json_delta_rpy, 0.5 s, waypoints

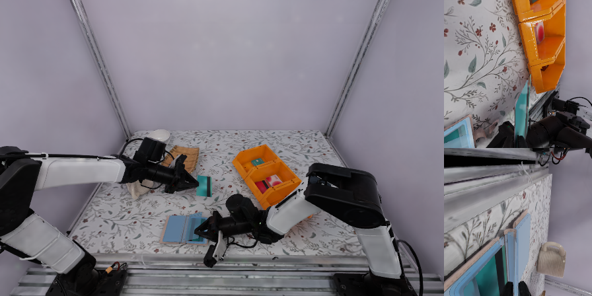R 145 100 42, 3 91 -40, 5 40 91, 3. L 269 117 137, 13 -83 -54, -3 -55 83, 2. Camera -169 8 666, 77 2 -64, 2 -100 -1

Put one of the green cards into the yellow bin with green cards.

{"right": {"position": {"x": 1.1, "y": 4.8, "z": 6.7}, "rotation": {"roll": -7.8, "pitch": -1.3, "yaw": 0.4}, "grip": 0.00}, "left": {"position": {"x": 67.2, "y": -59.3, "z": -3.5}, "rotation": {"roll": 3.1, "pitch": -4.4, "yaw": 4.6}, "grip": 0.00}}
